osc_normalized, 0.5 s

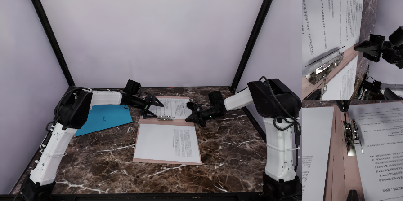R 411 -188 14, 16 83 -53, 98 -20 -1, 0. L 427 -22 75, -5 -90 -44, 6 -44 90, 80. Camera -185 2 657, 77 1 -64, 0 -100 -2

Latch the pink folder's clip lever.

[0.002, 0.000, 0.001, 0.000, -0.001, 0.001, 1.00, 0.005, -0.005, -0.004, 0.005, 0.001, 0.002, -0.66]
